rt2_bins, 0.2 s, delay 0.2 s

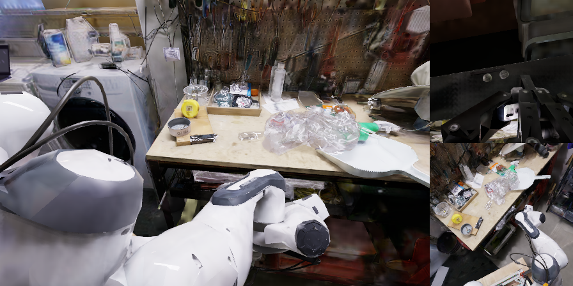R 528 -420 -174, 66 31 -69, -31 94 13, 0. Camera 22 -509 453, 64 48 -59, 59 -81 -2

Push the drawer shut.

0 125 127 128 129 126 127 254
